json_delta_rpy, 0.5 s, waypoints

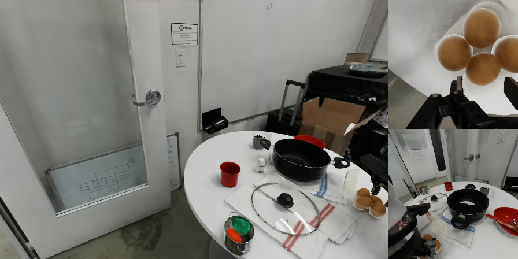R 325 -176 48, -1 -2 -100, 80 -59 0, 52. Camera 329 717 612, 72 -52 -46, -58 -81 1

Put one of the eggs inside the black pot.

{"arm": {"position": {"x": 2.1, "y": 2.5, "z": -3.7}, "rotation": {"roll": 1.2, "pitch": -0.4, "yaw": 0.5}, "grip": 0.00}}
